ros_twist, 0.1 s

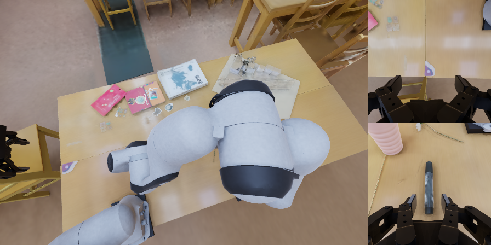R 196 25 63, -2 -65 -76, -100 3 1, 41. L 317 497 340, 0 -1 -100, -100 1 0, 85. Camera 89 -1 862, 30 -11 -95, -33 -95 1

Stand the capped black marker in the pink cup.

right_twist: {linear: {x: 0.007, y: -0.003, z: 0.008}, angular: {x: 0.00, y: 0.00, z: 0.00}}
right_gripper: {position: 0.041}
left_twist: {linear: {x: 0.000, y: 0.000, z: 0.000}, angular: {x: 0.00, y: 0.00, z: 0.00}}
left_gripper: {position: 0.085}
